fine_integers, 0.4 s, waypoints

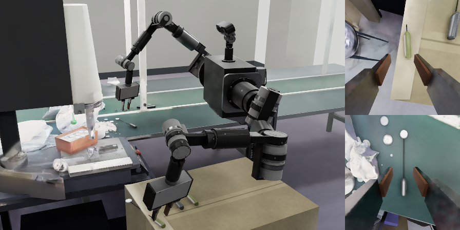R 584 -422 112, 12 -23 -97, -89 -46 0, 35. L 578 789 152, 15 -34 -93, -92 -39 0, 40. Base. Camera 749 1786 865, -20 -92 -34, -98 21 0
58440,-42179,11173,25543,-15454,3373,3540,57786,78854,15163,24211,-15974,4618,4013,0,0,0

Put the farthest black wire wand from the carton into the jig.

58435,-42191,11172,25526,-15449,3356,3582,57709,75433,10403,24729,-15517,4568,3999,0,0,0
